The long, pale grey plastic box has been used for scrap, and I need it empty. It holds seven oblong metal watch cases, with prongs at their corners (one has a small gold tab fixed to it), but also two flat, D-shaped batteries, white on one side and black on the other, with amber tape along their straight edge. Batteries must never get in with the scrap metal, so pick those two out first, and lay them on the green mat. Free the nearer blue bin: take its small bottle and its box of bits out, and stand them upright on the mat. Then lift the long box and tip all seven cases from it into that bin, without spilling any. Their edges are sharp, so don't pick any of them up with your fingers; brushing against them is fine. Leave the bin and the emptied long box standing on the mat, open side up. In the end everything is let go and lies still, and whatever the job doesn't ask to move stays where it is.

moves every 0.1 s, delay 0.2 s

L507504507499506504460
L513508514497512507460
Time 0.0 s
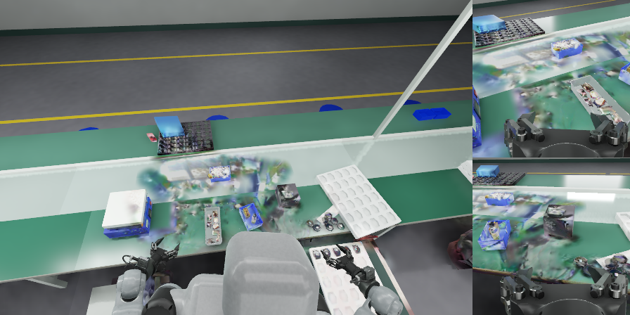C551 R623777334472556578595502533090e585759211 L430778340523559577596501470090e422735198

L524513525495521512461
L531518533494528516480e410485573
L534518536494530517492e409474594
L531521534494530518500
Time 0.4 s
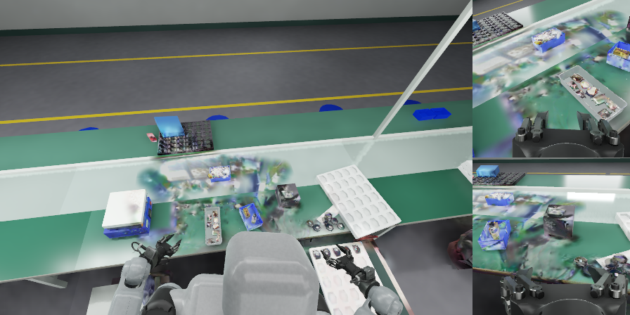C551 R623777334472556578595502533090e585759211 L437782347531567567585511449045e405733212

L531520535494530518500
L529521535493529518500
L528521536493530520500e500506605
L532522541493533522500e522529606
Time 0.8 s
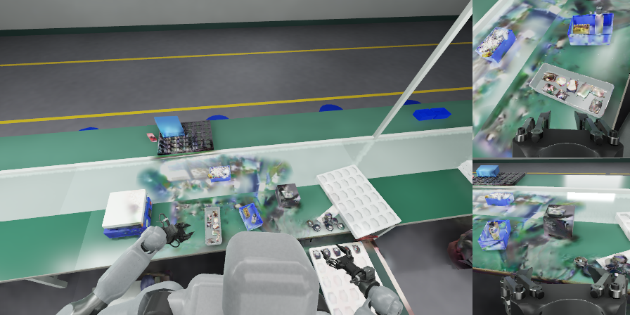C551 R623777334472556578595502533090e585759211 L451790360538580546552523417041e378723253

L534522548493537524500e539534614
L538522552492539525500e551525618
L535523551493537525500e557510611
L529523545494531521500
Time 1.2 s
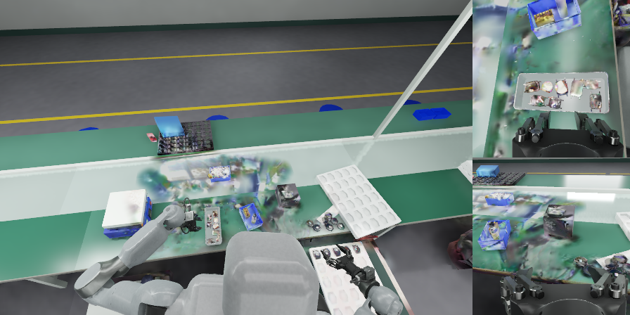C551 R623777334472556578595502533090e585759211 L463799371531592522508521403041e385730286

L518529531494526517500
L513531525495523515500
L504525515496515512500e529486534
L500517508498509508500e516482524
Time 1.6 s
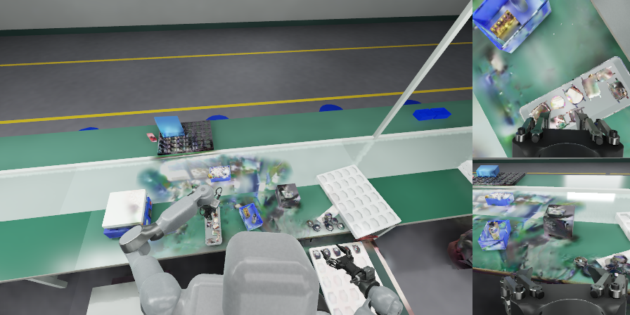C551 R623777334472556578595502533090e585759211 L476810386510599504457508410041e406733320

L494507507500505505500
L498501503
L499498503
L500497503
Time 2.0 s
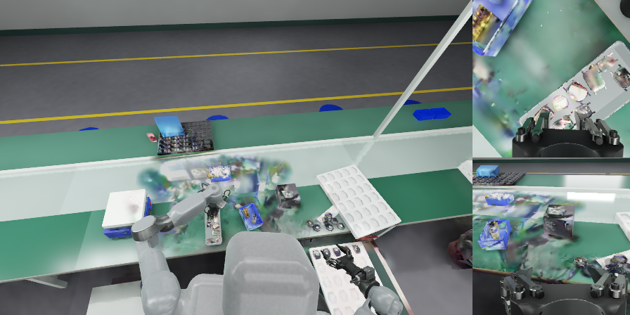C551 R623777334472556578595502533090e585759211 L477817388501600500446501416041e414729328

L500498503
L500498503
L500498502
hold
hold
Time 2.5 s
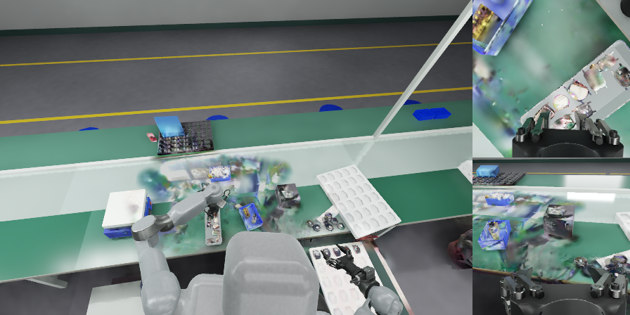C551 R623777334472556578595502533090e585759211 L477817389500600501446501416041e414729329

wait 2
L501509499
L502518498
L502529495
L502538491e506506500
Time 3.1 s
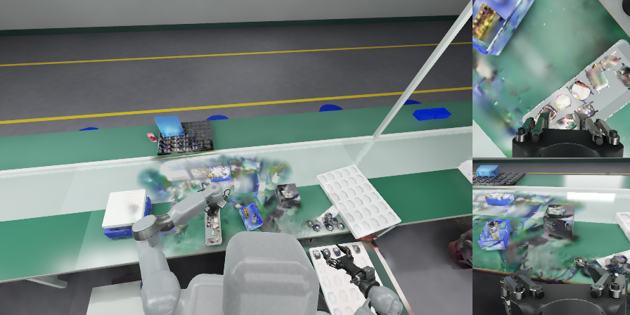C551 R623777334472556578595502533090e585759211 L478818391501600502446502416041e415730329

L500533491e505502502
L497522495
L498510500
L500507498
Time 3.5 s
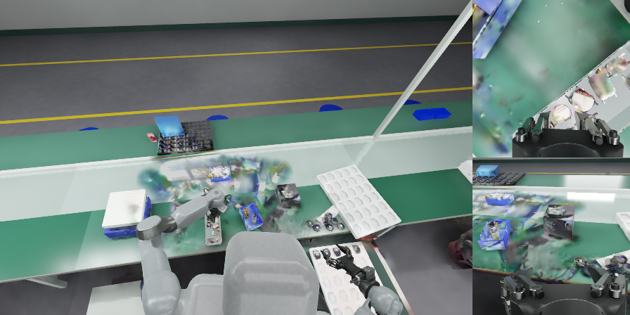C551 R623777334472556578595502533090e585759211 L478829388500600501446501416041e417731329

L501505497
L501505496e499495503
L502505495e499495503
L501503497
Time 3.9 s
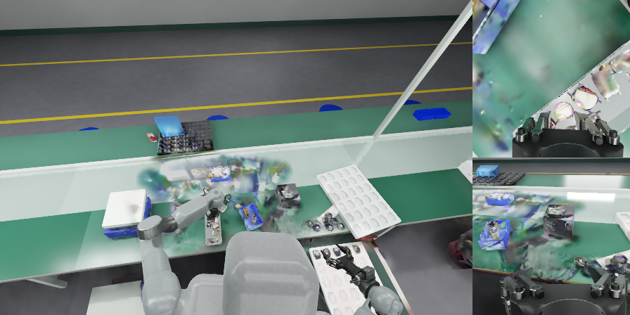C551 R623777334472556578595502533090e585759211 L478830389500600501446501416040e418731330

L502503497
L502503497
L502503496
L502503496
L502503497
L502503497
L502502497499500499486
L503501497499500499486
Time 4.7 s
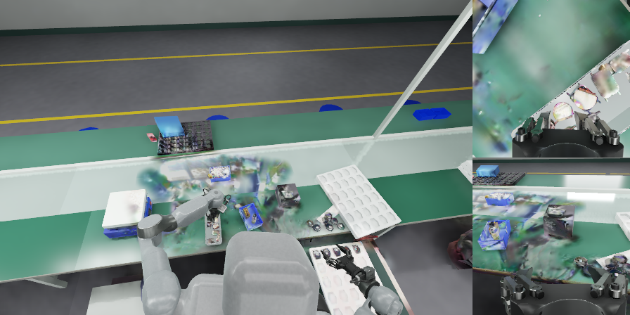C551 R623777334472556578595502533090e585759211 L478831389500600501446501416040e418730330

L502502497500500500490
L501502499500500500494
L500501499500500500494
L500501498500500500494
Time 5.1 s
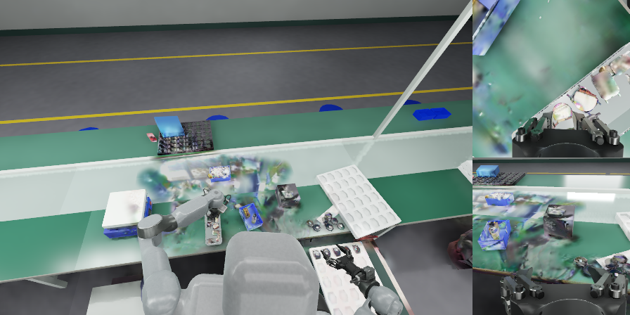C551 R623777334472556578595502533090e585759211 L478831389501600501446501416033e418730330

L500501499500500500504
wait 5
L500491498
L500481497
L488465498
L476451501
L454465502
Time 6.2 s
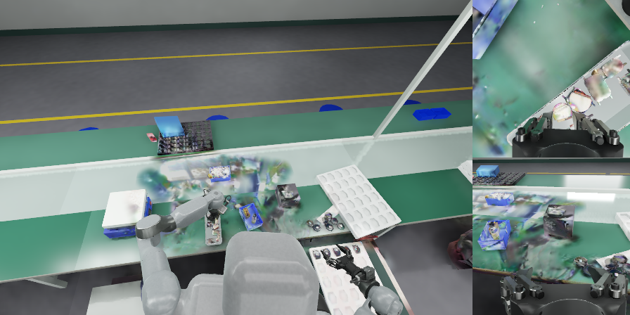C551 R623777334472556578595502533090e585759211 L477826385500600499445499416033e413727328

L442485499e459476479
L439507496e467483478
L445517498
L469526499
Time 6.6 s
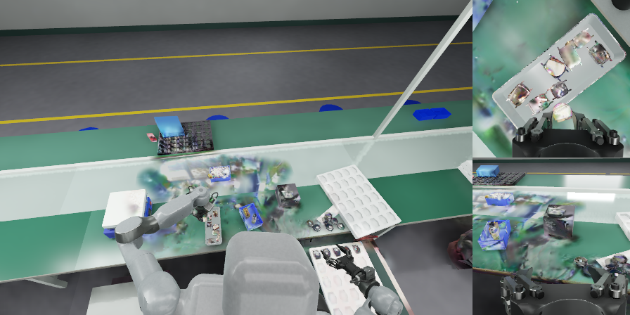C551 R623777334472556578595502533090e585759211 L458818384501600500446501416033e401721323

L485534497
L499527497
L498517498
L497507500
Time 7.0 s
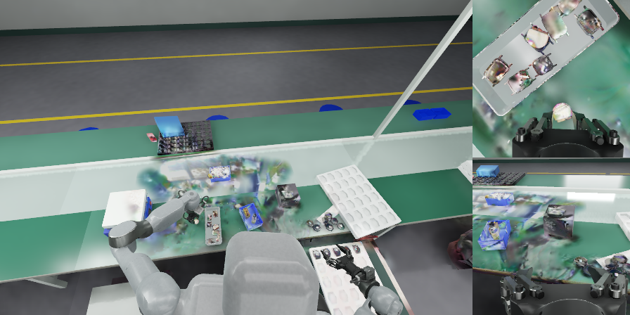C551 R623777334472556578595502533090e585759211 L448828384501600501446502416033e397721319

L498502499
hold
hold
L499500500499500500514
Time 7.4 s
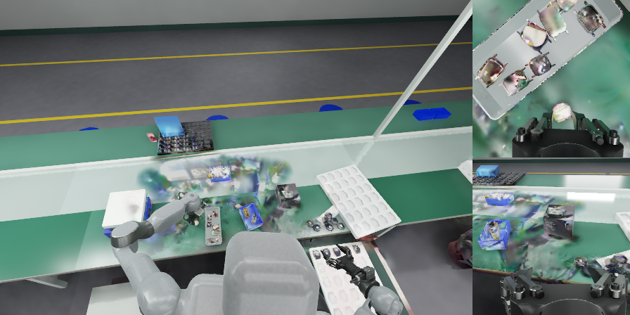C551 R623777334472556578595502533090e585759211 L447831384501600501446502416033e398722319

L499499500499500500511
L500488501500500500508
L500477501
L515460501
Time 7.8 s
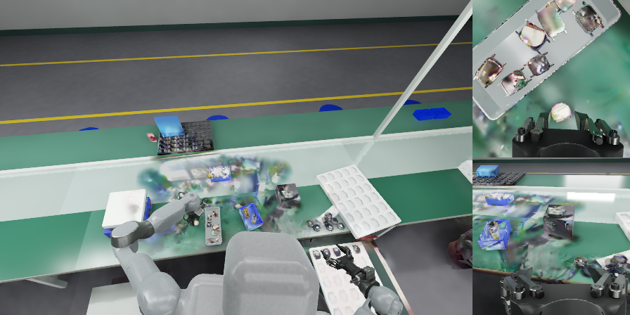C551 R623777334472556578595502533090e585759211 L447831383501600500446500416042e398722319

L531449501502501500500
L555465496502503499500
L567485491501503499500
L561499488500503499500
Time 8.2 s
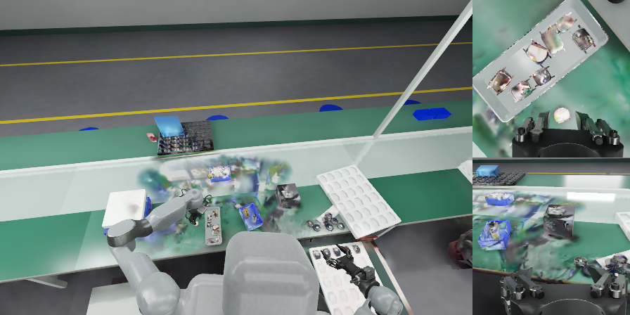C551 R623777334472556578595502533090e585759211 L454818381500600500446500416043e398719320

L547504491
L526510494
L514514494499502500500e510499509
L501509498e504495505
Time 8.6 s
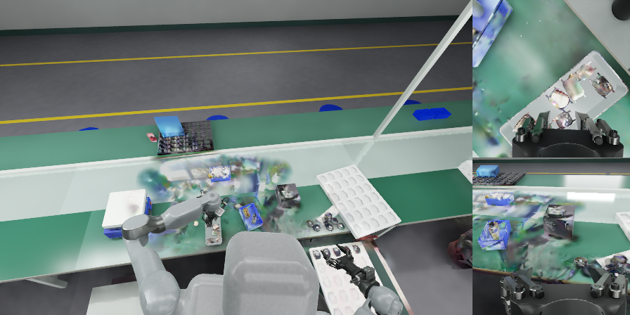C551 R623777334472556578595502533090e585759211 L479818377502600501443501418043e407722328

L498500503
L500494507
L500495506
L500495506
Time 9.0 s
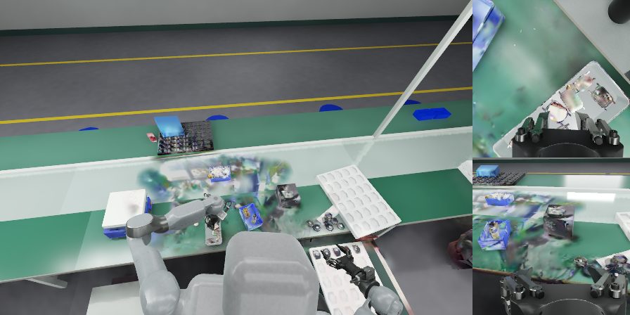C551 R623777334472556578595502533090e585759211 L479822374501600499443500418043e409722329

L500495506
L500497504
L500498502
L500499502
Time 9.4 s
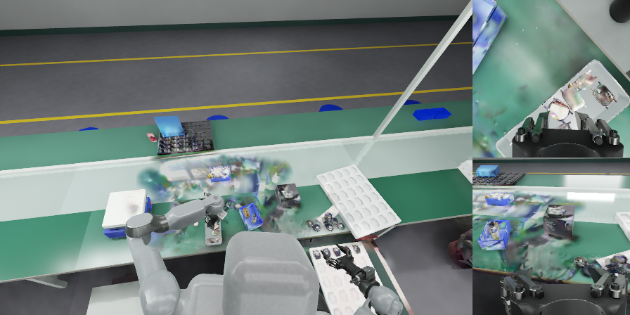C551 R623777334472556578595502533090e585759211 L479821375501600500443500418043e409722329

hold
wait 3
L500508501501505500500
L499517502501509500500
L498521498499506501500
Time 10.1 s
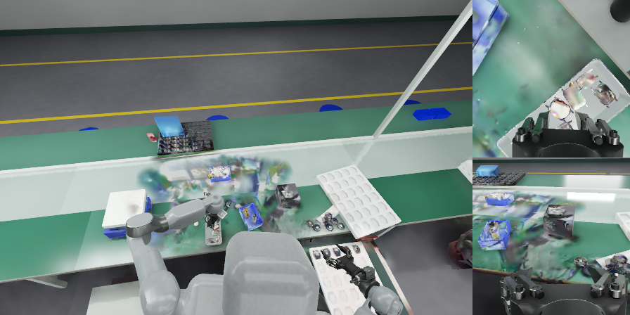C551 R623777334472556578595502533090e585759211 L479821377501600501442501419043e409722329

L497521494
L499517493
L498512493
L499508494e500497502
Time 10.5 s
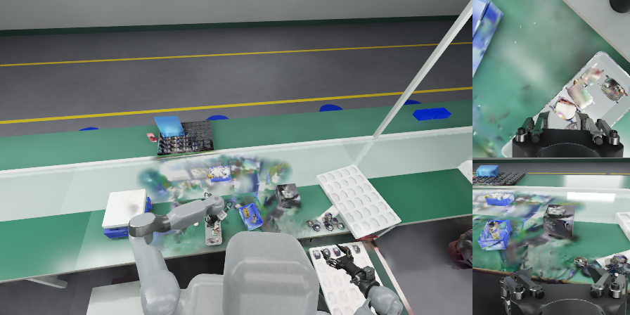C551 R623777334472556578595502533090e585759211 L479826378501600502436502423043e411723330

L499507493e500496502
L498503497
L499502499
L499502499
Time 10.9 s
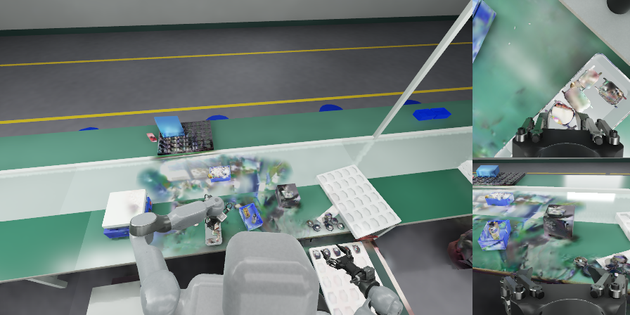C551 R623777334472556578595502533090e585759211 L479828377501600500436501423043e411723330

L499502499
L499501498
L500501499
hold
L500501499500500500485
L500500499500500500485
L499500498500500500489
L499501498500500500493
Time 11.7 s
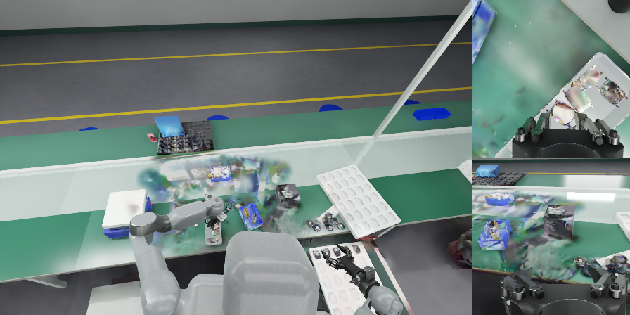C551 R623777334472556578595502533090e585759211 L479828377501600501436501423035e411723330

L499501499500500500493
L500500500500500500493
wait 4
L500491500
L500482500
L486469499
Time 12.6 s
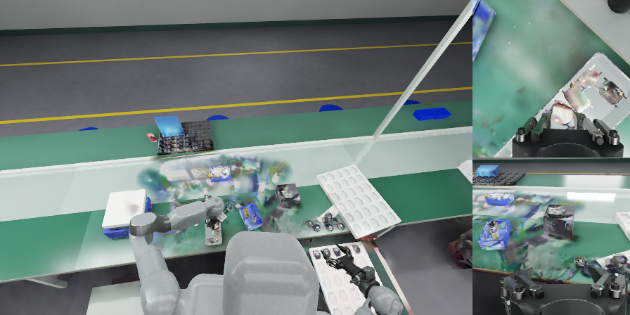C551 R623777334472556578595502533090e585759211 L478828376500600500436500423035e409721329

L471461497
L453474493
L446489490
L447509488
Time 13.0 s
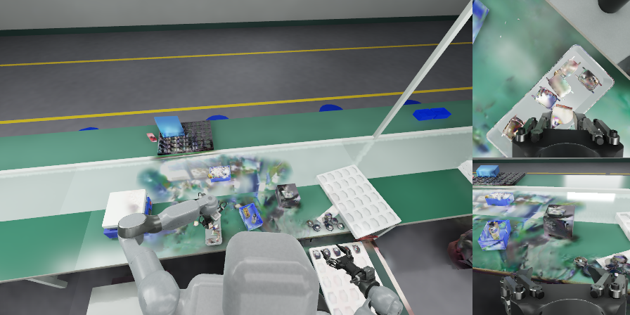C551 R623777334472556578595502533090e585759211 L469818374500600500436500423035e402717325

L454522489
L475532489
L489535493
L500525497
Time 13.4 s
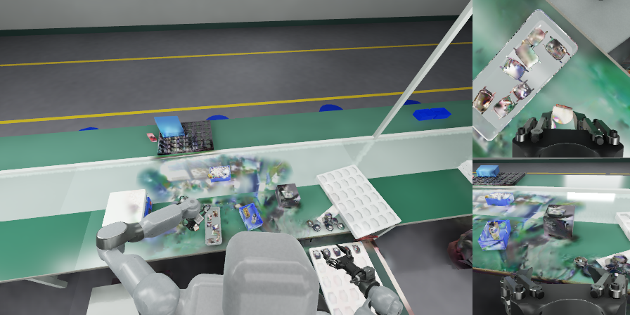C551 R623777334472556578595502533090e585759211 L449822371501600502436502423035e390713315

L500517497
L500508499
L501504498
L501502499
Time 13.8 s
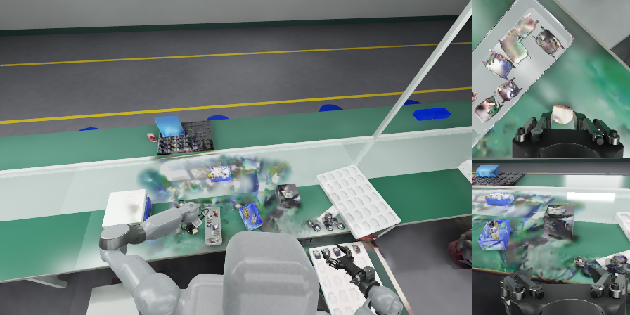C551 R623777334472556578595502533090e585759211 L447831370501600501436501423035e391716315

L501502499
L501502499500500500504
hold
L501500500500500500490
